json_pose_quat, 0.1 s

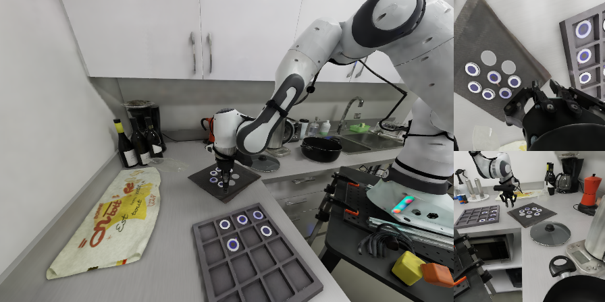R 570 247 59, -5 1 -100, -58 81 3, 37. Camera 299 654 498, 49 -74 -46, -83 -56 2
{"arm": {"position": [0.570, 0.247, 0.059], "rotation": [0.021, 0.304, -0.952, -0.011], "gripper": 0.037}}

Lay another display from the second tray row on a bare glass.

{"arm": {"position": [0.538, 0.289, 0.076], "rotation": [-0.002, 0.438, -0.899, -0.002], "gripper": 0.036}}
